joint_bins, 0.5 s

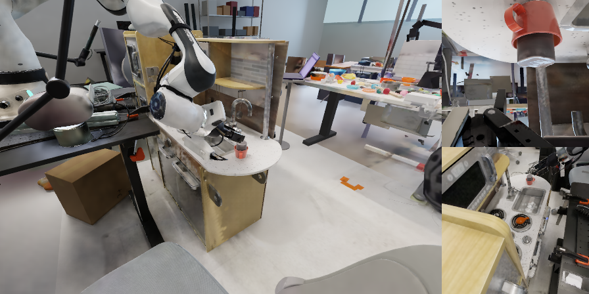R joints -13 69 -35 -96 129 112 -137, 597 -396 107, 83 15 -54, -17 99 2, 79. Camera 186 -949 447, 46 74 -49, 85 -53 0

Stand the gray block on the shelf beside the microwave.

126 147 132 152 135 135 131 229
